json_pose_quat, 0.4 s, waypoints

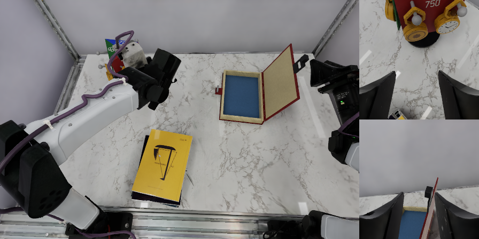R 417 -328 283, 96 13 27, 21 -93 -29, 46. L 402 200 192, 69 53 -49, 62 -78 2, 64. Camera -3 24 704, 48 7 -87, 5 -100 -5
{"right": {"position": [0.417, -0.328, 0.283], "rotation": [0.174, -0.603, 0.053, -0.776], "gripper": 0.046}, "left": {"position": [0.402, 0.200, 0.192], "rotation": [0.156, -0.814, -0.291, -0.478], "gripper": 0.064}}

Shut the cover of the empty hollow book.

{"right": {"position": [0.457, -0.320, 0.267], "rotation": [0.178, -0.582, 0.044, -0.792], "gripper": 0.036}, "left": {"position": [0.368, 0.211, 0.190], "rotation": [0.059, -0.842, -0.088, -0.529], "gripper": 0.032}}
